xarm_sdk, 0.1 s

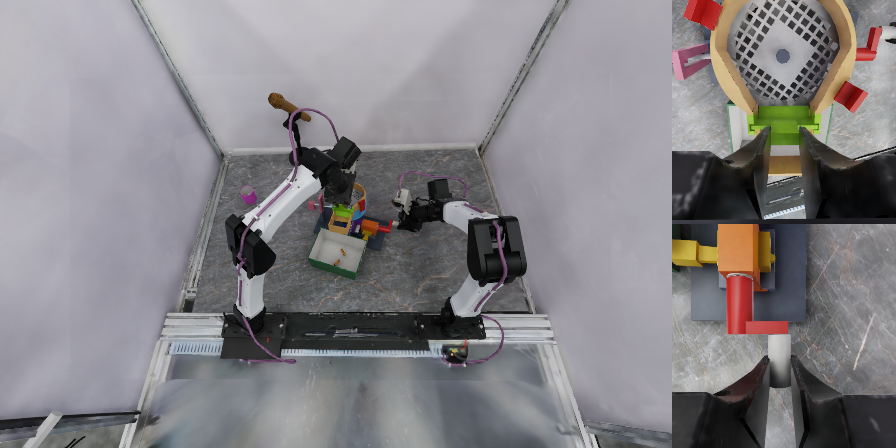R 343 -175 63, 25 72 -64, 95 -31 2, 17. L 330 21 223, 37 -19 -91, -28 -96 9, 22. Camera -173 0 971, 50 5 -87, 1 -100 -5
right.set_servo_cartesian([343.5, -175.1, 63.1, 178.5, -49.9, 73.2])
right.set_gripper_position(176)
left.set_servo_cartesian([329.6, 21.1, 223.0, 174.5, -23.9, -14.1])
left.set_gripper_position(221)

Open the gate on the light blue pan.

right.set_servo_cartesian([343.4, -175.1, 63.1, 178.5, -49.9, 73.4])
right.set_gripper_position(0)
left.set_servo_cartesian([329.7, 21.3, 221.6, 174.5, -23.8, -13.6])
left.set_gripper_position(119)
